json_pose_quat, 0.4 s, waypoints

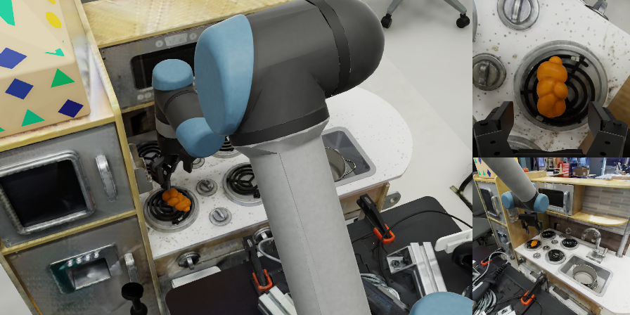R 605 209 186, 0 5 -100, -52 86 4, 62. Camera -173 359 1121, 62 -23 -75, -35 -94 0
{"arm": {"position": [0.605, 0.209, 0.186], "rotation": [0.009, -0.268, 0.963, 0.025], "gripper": 0.062}}

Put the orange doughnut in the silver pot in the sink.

{"arm": {"position": [0.605, 0.216, 0.109], "rotation": [0.001, -0.269, 0.963, -0.001]}}
